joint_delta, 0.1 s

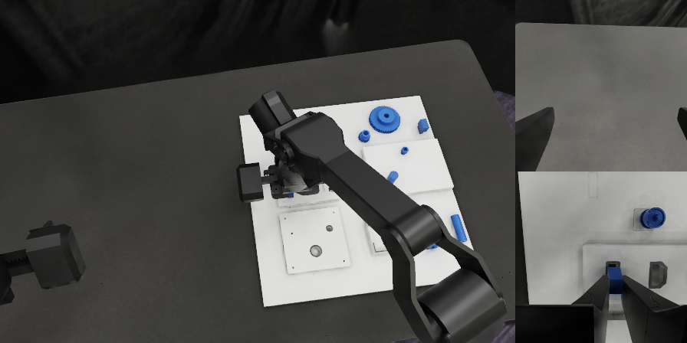R joints 18 124 99 -56 4 22, 434 -123 41, 16 -1 -99, -9 -100 0, 6. L joints 0 71 74 -45 -1 0, 354 253 273, 74 2 -67, 1 -100 -2, 86. Camera 152 -6 757, 41 -8 -91, -22 -98 -1

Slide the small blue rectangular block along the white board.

R501497483522504501494
